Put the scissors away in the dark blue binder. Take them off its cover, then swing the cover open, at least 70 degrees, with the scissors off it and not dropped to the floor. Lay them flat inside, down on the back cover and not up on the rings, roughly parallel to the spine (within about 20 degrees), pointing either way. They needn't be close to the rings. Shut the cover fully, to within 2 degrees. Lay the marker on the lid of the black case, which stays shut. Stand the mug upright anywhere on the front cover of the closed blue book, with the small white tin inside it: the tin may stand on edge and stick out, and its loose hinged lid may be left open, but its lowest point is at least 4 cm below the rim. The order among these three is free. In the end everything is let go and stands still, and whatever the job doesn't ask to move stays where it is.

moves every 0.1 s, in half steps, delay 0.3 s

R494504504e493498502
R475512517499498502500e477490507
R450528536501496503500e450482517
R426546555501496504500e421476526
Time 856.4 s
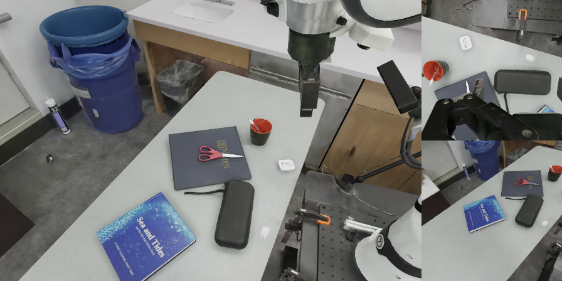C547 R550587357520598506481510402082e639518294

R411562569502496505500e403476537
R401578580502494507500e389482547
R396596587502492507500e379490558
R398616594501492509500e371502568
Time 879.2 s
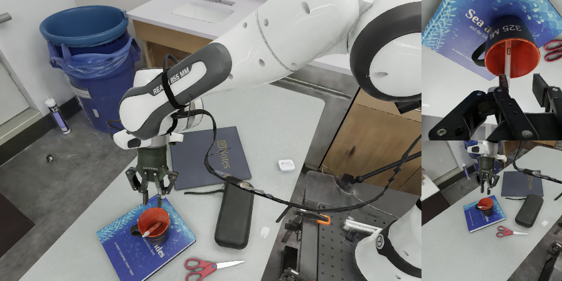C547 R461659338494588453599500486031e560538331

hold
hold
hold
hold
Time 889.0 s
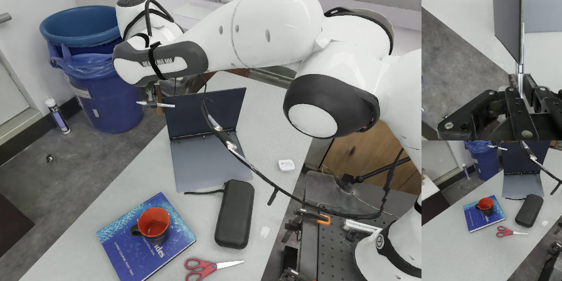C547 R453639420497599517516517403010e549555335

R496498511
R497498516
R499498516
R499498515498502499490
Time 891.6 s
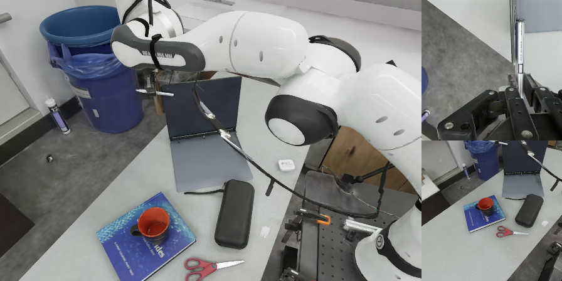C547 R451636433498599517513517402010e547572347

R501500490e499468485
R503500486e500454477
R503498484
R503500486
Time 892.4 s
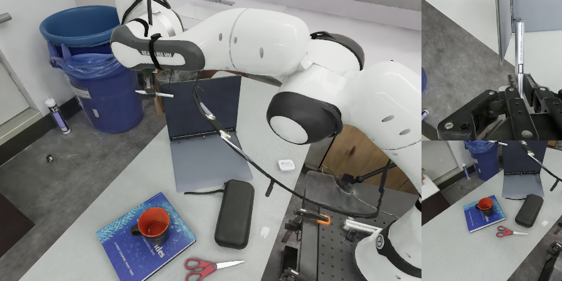C547 R451636430497599516513516402010e547569345

hold
hold
hold
hold
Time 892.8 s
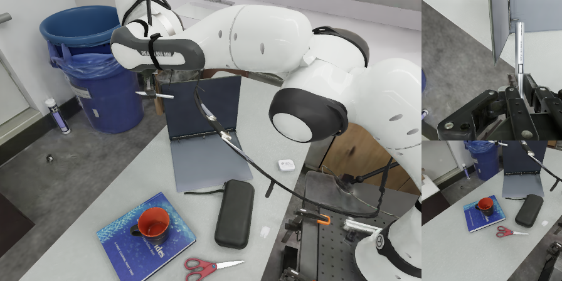C547 R451636429497599516513516402010e548566343

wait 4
R517512480501494498490
R534524461501488496490
R546530446501488496490
R548528447499486496490
R548528453500486494490
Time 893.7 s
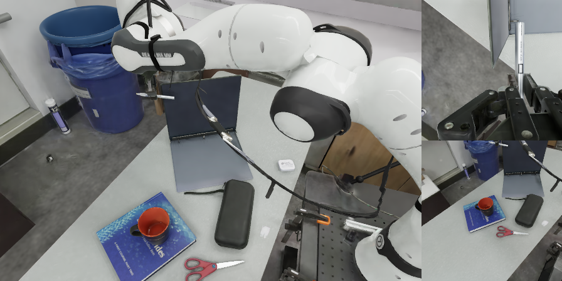C547 R453638427498599516517516403010e548563341

R529516472501492496490
R526516467501492496490
R535522459499488496490
R547532448499484496490
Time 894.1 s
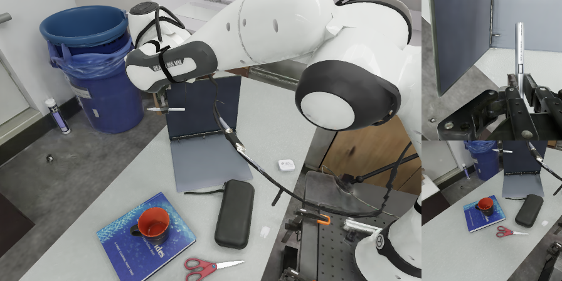C547 R462644417500599516526516405010e552548332

R529516465501490498490
R526516467501492496490
R532522460501488496490
R544530445499484496490
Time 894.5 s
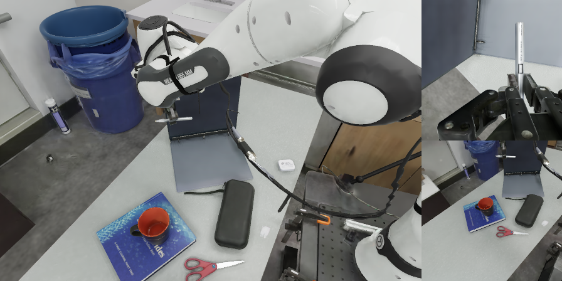C547 R469649409501599516535514407010e555542328

R529516465501490498490
R527514471501492496490
R532522460500488494490
R545532443500484494490
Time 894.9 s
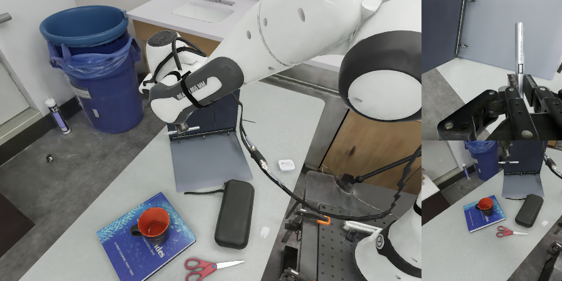C547 R476653401503599516543513411010e559537324

R526516467501490498490
R527514469501492498490
R534520461499488496490
R544530445499484496490
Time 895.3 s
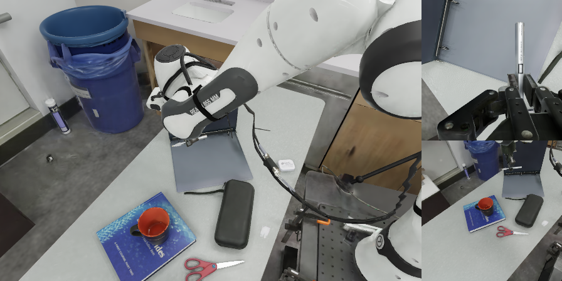C547 R483658393505599516550512414010e562533321

R525518464501490498490
R525516470501490498490
R532520460501486496490
R545530443499484496490
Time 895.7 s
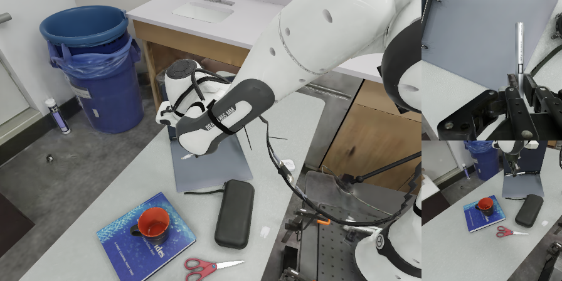C547 R490663385506598516557510419010e565530319

R527516465501492498490
R524514472501492496490
R532520462502486494490
R545530443500484494490
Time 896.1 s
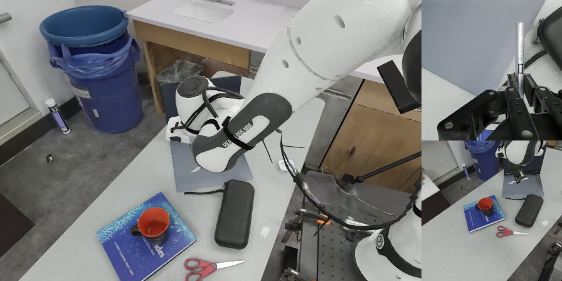C547 R496667378507598517564508424010e567528317

R526516467501492498490
R526512473501492498490
R532520462499486496490
R545530443499484496490
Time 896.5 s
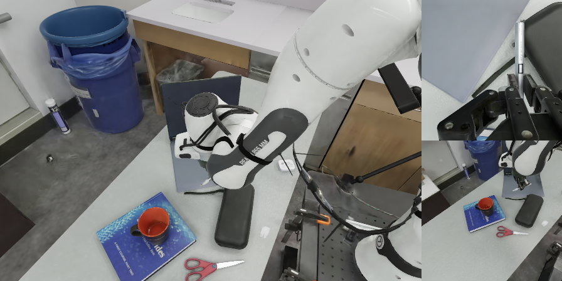C547 R504673369509598518571506430010e569527314

R524516466501492498490
R524514472501492498490
R529518465501488496490
R537526453499486496490
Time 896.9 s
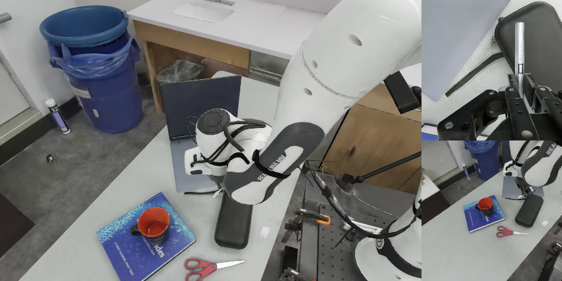C547 R511677361511598518576504436010e570526313

R524516466501490498490
R514516484501494498490
R511520487
R508522488500496500490
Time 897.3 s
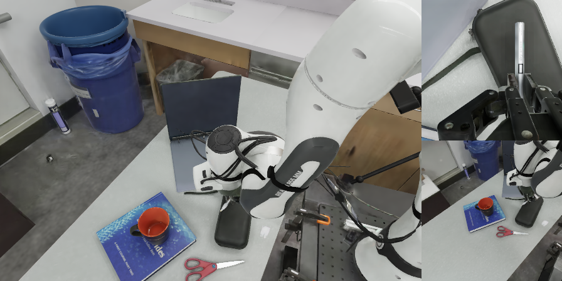C547 R517681354512597519581501442010e570525311

R503518491
R503512492
R502514494
R499516496
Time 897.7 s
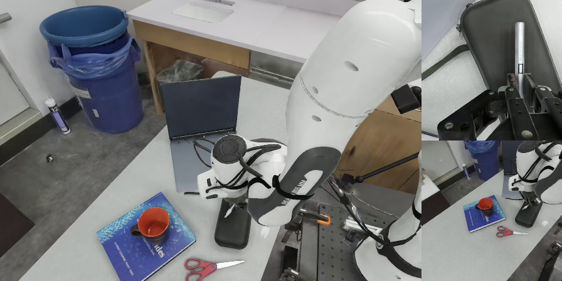C547 R520685352512597519583501444010e568527310

R497516497
R495514496
R495508496
R497504497
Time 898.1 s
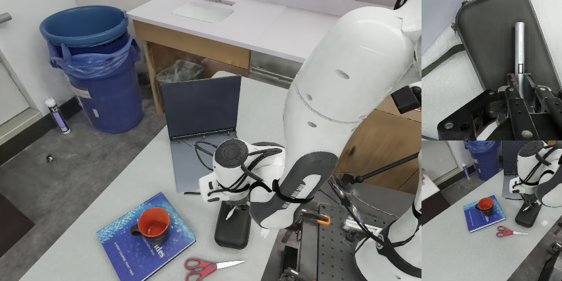C547 R520688351512597519583501444010e566528310

R497504497
R497504497
R497504497
R499504497
R499504497
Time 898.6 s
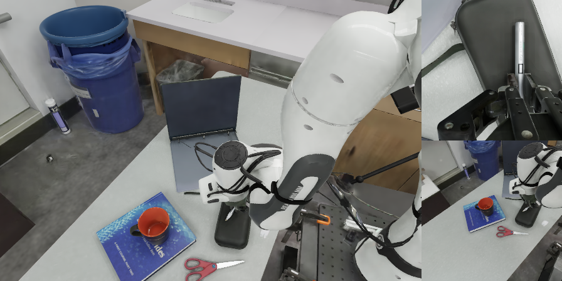C547 R520689351512597519583501444010e565529310

R499504497
R499504497501498498515
R499504497501498498515
R499504497501498498515
R501504496501500498507
R503502497
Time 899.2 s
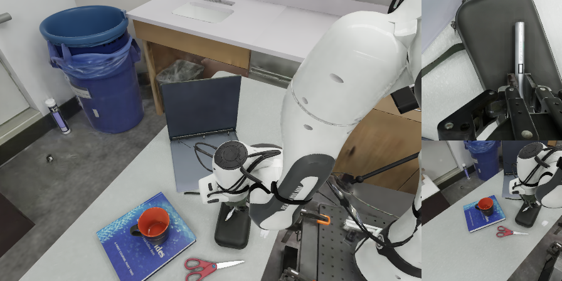C547 R520689351512597520583501444013e565529310

R503502497
R503502497
R501502496
R501502496
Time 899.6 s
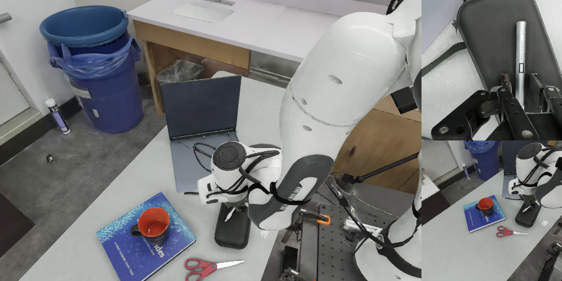C547 R520689351512597520583501444024e565528310

R501502496
hold
R499474496
R498444493500502500500
R481448468496516505506
R471478448494528506506
R472508452494520504500
R469506456496522505500
R465496452496530507500
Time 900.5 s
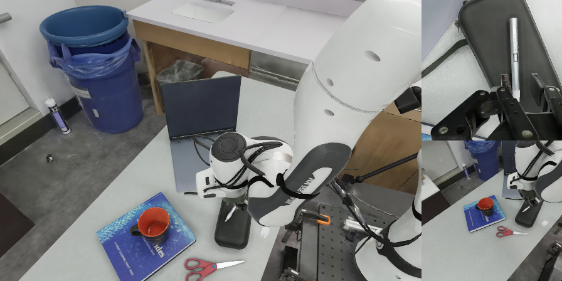C547 R518681347512598517578502437028e571524309

R471496454496520505500
R469498454496520505509
R465500452496528507509
R467500455496522505507
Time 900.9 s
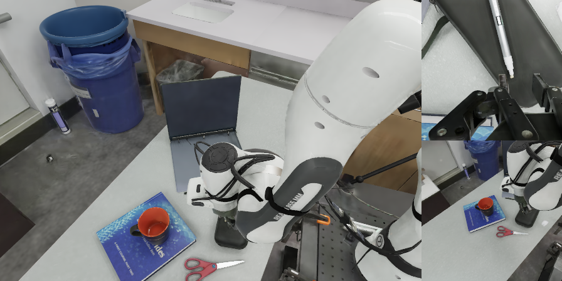C547 R511683336510599512565502424030e569525306

R468502451496522505505
R465500452496528507505
R469498456496520507500
R474500459496518505505
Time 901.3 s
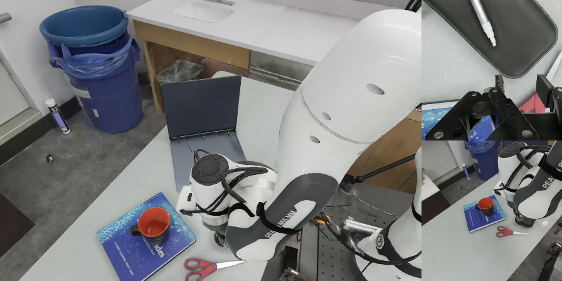C547 R506684327508599508550503414040e567526303

R477498469496520505505
R474498466496516505500
R477500469499514504500
R484498484499508504500
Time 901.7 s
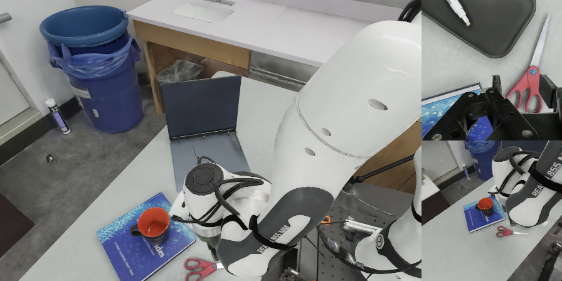C547 R500684318505600504535502406048e566528301

R487496487499506504500
R489496488499508504500
R489496483499506502500
R489498483499506502500
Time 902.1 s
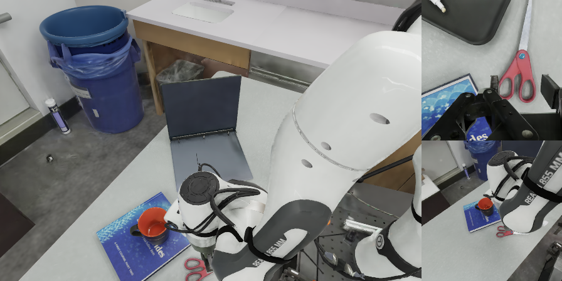C547 R497685313503600502527501404050e565528299

R487498487497506501500
R489498490497506501500
R489496490
R494496494
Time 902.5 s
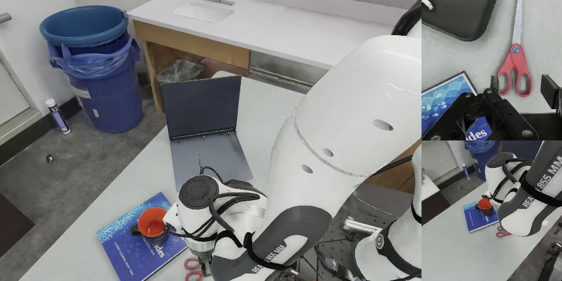C547 R496684310502600501521501402050e564529298

R495496496
R496496499
R496496501
R496496501
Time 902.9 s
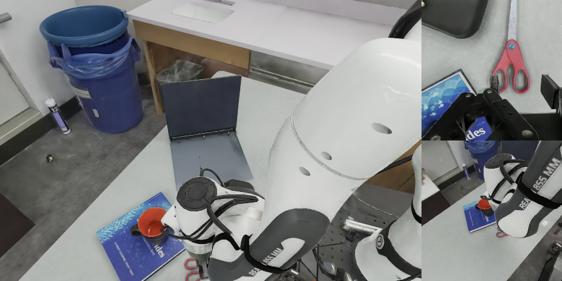C547 R494685309502600500519500402050e564529298

R496496501
hold
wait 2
R511520504499502502500
R521540505
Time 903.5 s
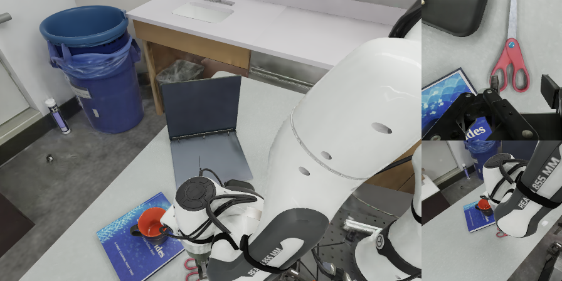C547 R494684309501600500519500402050e563529298

R527558507
R523558506501502504500
R512540502
R506528502
R499520497
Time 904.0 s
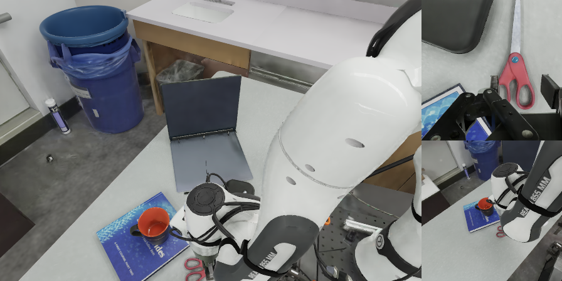C547 R498693310501600500518500402050e560533299

R498522499
R498526499
R498524499
R496514499500500500460
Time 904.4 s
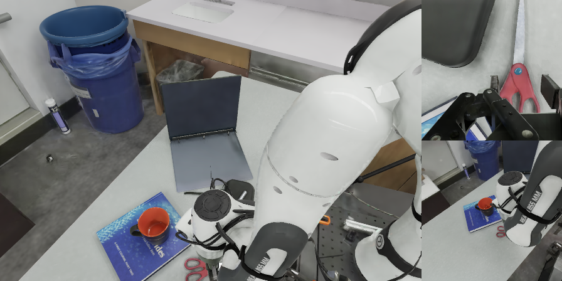C547 R500699311500600500517500401050e555536300

R498504499500500500460
R499498497499500502460
R501500498500500500461
R501500498500500500465
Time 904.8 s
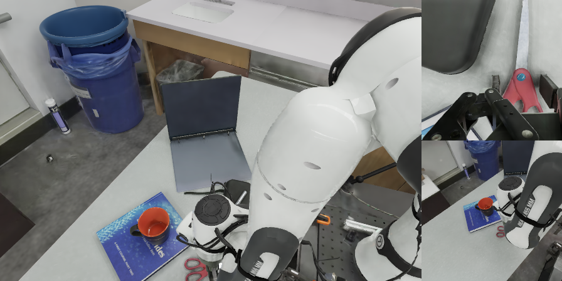C547 R500702311500600500517500401043e553539300

R501500498500500500465
R500500500500500500465
hold
hold
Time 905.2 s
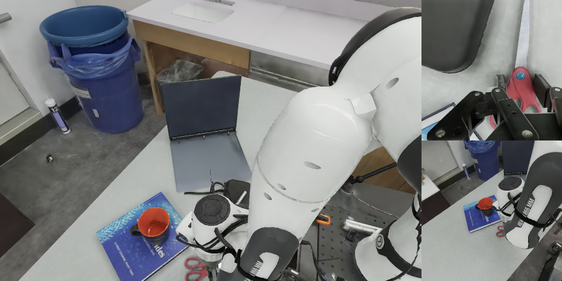C547 R500702311500600500517500401035e554538300

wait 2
R500472500
R500446500
R503412499
R504400499
R506396502
R506394500
R506400502
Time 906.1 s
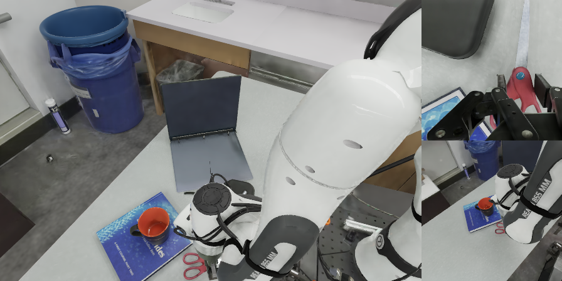C547 R499690310499600500517500401035e562531299

R504404501
R505430504
R503452503
R501482503
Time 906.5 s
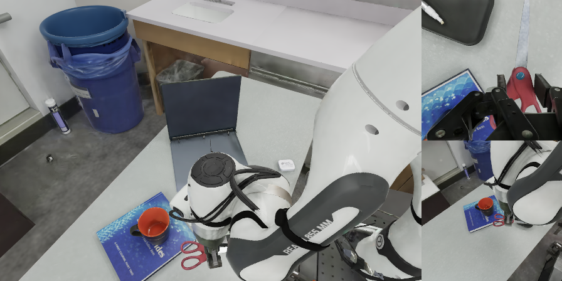C547 R499668310499600500517500401035e580520300

R500494500
R501502503
R501502503
R494502513e494502500
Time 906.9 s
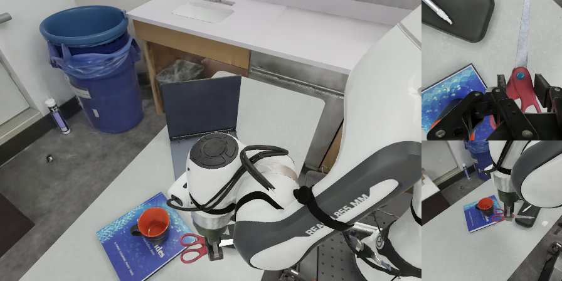C547 R500659310500600500517500401035e588516303

R476506538504500501490e476508502
R457514578506500500490e453516507
R444524616507498498490e430528519
R437534641505498498490e417540533
R443544662503498497490e412550553
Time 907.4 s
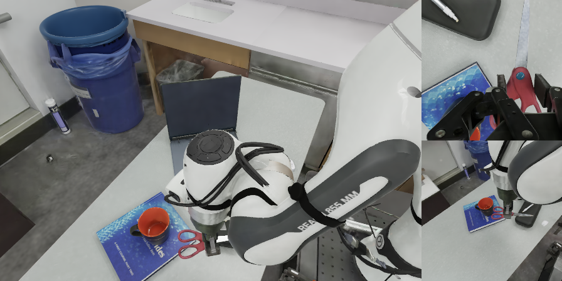C547 R497660315499600501517501401035e585518304

R454556679501498496490e415560575
R467568690e424570594
R484574691499498497490e440578608
R503580683496498499490e459582615
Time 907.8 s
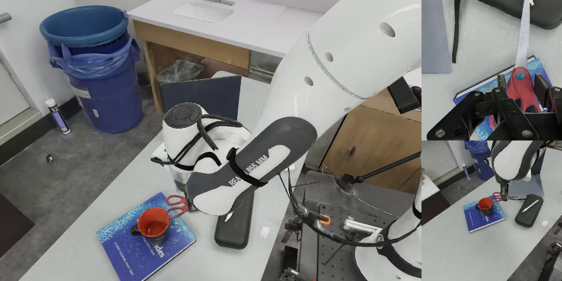C547 R486668347501600506518505402035e570526312

R519578669494498500490e480582616
R529572649493500502490e497576607
R530562622492502504490e508566589
R526546585494500504490e512550565
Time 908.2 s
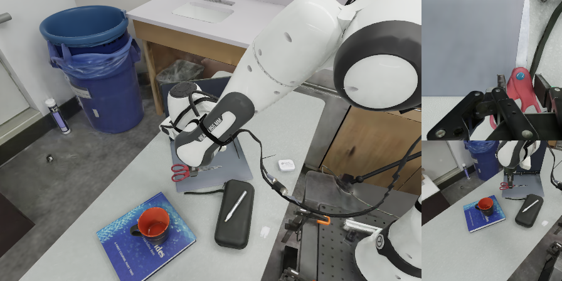C547 R486684387502600505519504402035e558542333

R514526547e509530537
R502506513e504510512
R494498498
R498500495
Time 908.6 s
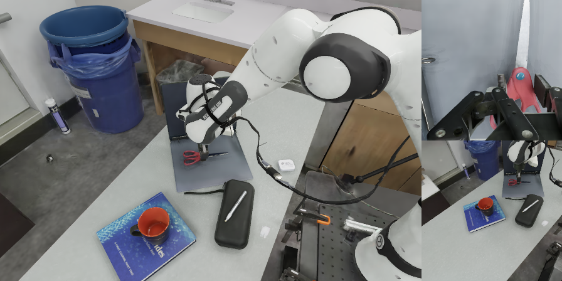C547 R493696411500600501518501402034e559554350

hold
hold
hold
R502508501
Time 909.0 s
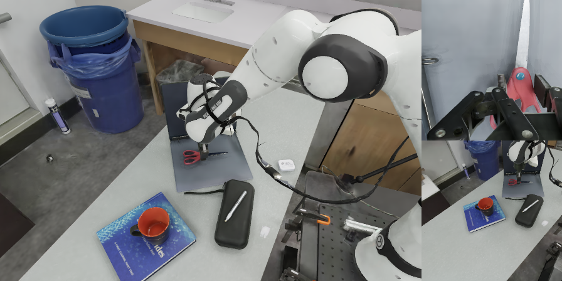C547 R493696412500600500518500402034e559555351

R502516501498502499490
R501520503
R499516504
R497512501
R496512499
R497516501
R497510501
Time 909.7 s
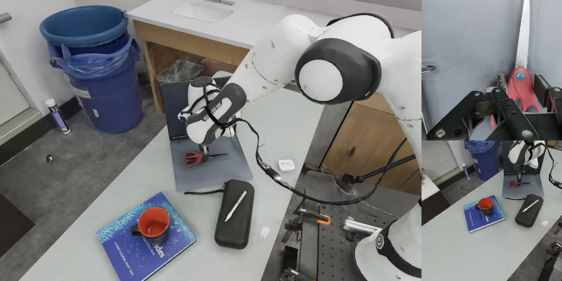C547 R494699412501600499517499402034e559557352

R497504501
hold
hold
hold
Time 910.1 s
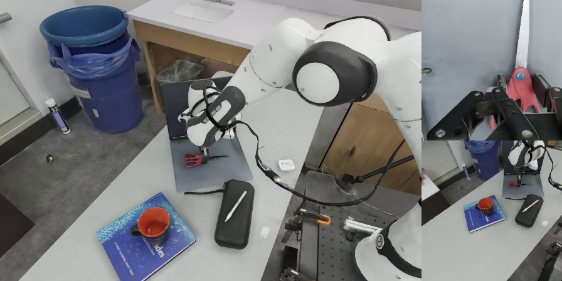C547 R493702412501600500517499402034e558559353

R497500501500500500514
R497500501500500500512
R500500500500500500512
R501500498500500500507
hold
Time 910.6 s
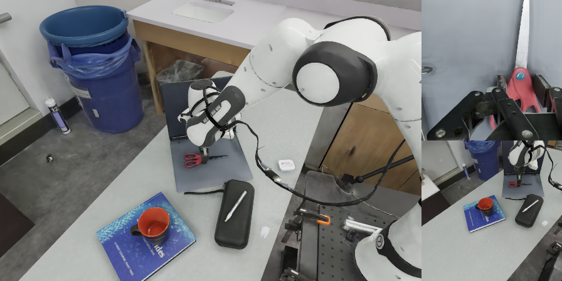C547 R493701412500600500517500402037e558559353

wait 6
R499474502
R499448504
R492416510506500500500
R488404517511500499500
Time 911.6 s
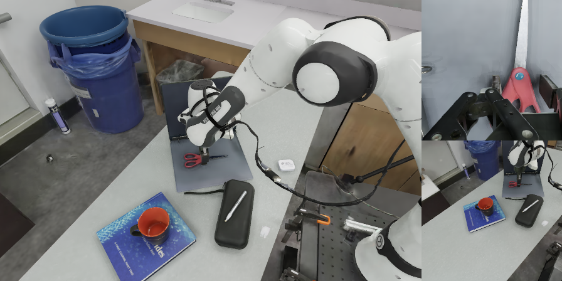C547 R493701412500600500517500402046e559558352

R485402520513500500494
R485404518511500499494
R488404523511500499491
R486404523511500499500
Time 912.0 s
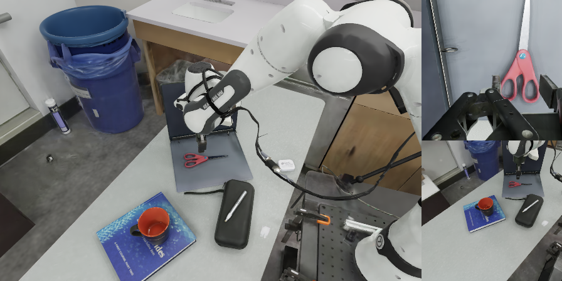C547 R490683415499600505518505402046e562549347

R484402522512500502495
R484402522513500500500
R486404523511500499495
R484402522511500499500
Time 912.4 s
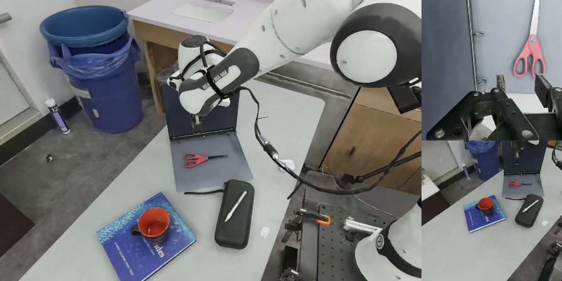C547 R486662419497599513518513403037e565540342

R484402528513500500495
R486404529513500500500
R483422545509500499500
R483438564
